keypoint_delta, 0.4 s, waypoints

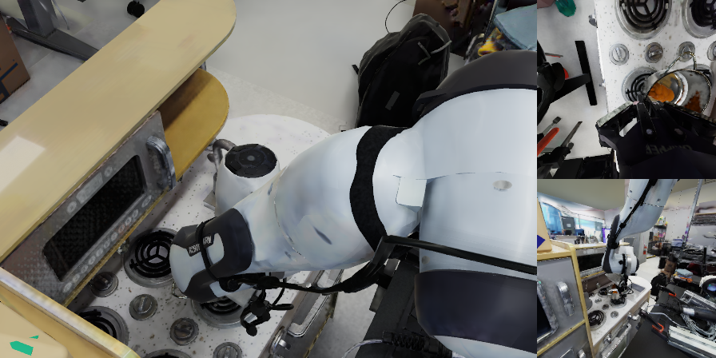R -58 892 493, -11 99 3, -84 -10 54, 6. Camera 983, 0 78 63, 100 0 0

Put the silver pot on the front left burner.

R473489470497499505501500479
